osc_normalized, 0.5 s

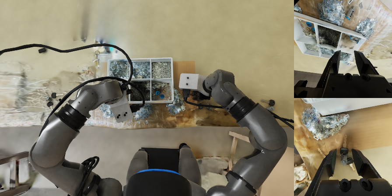R 319 -120 14, 2 27 -96, 99 -16 -2, 36. L 304 136 99, 24 7 -97, -31 95 -1, 34. Camera 150 6 701, 21 6 -97, 1 -100 -6

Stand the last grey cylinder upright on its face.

[0.002, -0.037, 0.316, 0.006, -0.002, -0.013, 0.11, -0.302, -0.057, -0.169, 0.031, -0.268, -0.449, 0.18]
